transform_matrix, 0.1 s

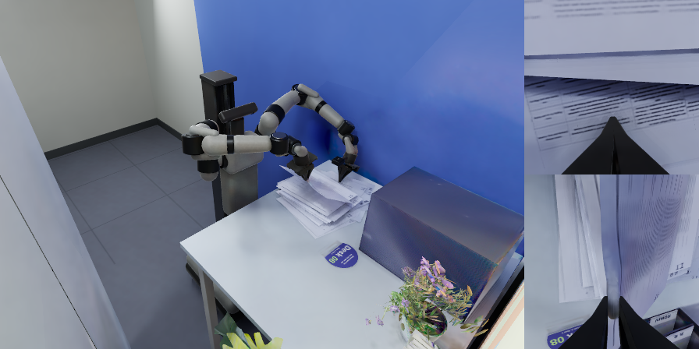R 382 65 191, 2 30 -95, 5 95 30, 8. L 344 352 28, 3 -43 -90, -100 -5 -1, 0. Base. Camera 1099 -742 933, -64 52 -56, 64 77 0
right matrix: -0.999 0.051 0.017 0.382 0.054 0.952 0.301 0.065 0.000 0.302 -0.953 0.191; gripper: 0.008
left matrix: 0.036 -0.999 0.032 0.344 -0.902 -0.046 -0.429 0.352 0.429 -0.013 -0.903 0.028; gripper: 0.000
base: 0.000 0.000 0.000

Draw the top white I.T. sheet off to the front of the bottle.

right matrix: -0.998 0.065 0.027 0.385 0.071 0.942 0.327 0.062 -0.004 0.328 -0.945 0.199; gripper: 0.000
left matrix: 0.036 -0.999 0.031 0.344 -0.902 -0.046 -0.429 0.353 0.430 -0.013 -0.903 0.028
